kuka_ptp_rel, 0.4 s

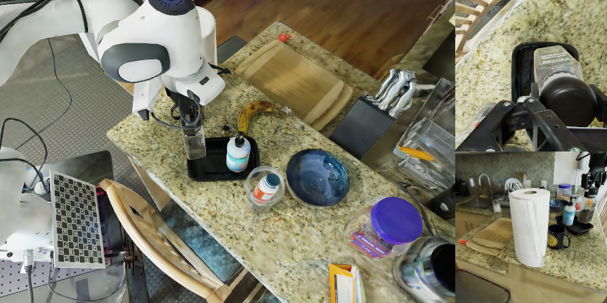R joints -12 -12 16 -113 2 102 13, 500 47 232, -1 -1 -100, 19 98 -1, 53. Camera 460 -380 887, 15 44 -89, 96 -27 2

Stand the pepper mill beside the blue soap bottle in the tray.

PTP_REL {A1 -0.30, A2 2.97, A3 -0.50, A4 -2.83, A5 -0.71, A6 5.93, A7 2.49}
GRIP(38.3)
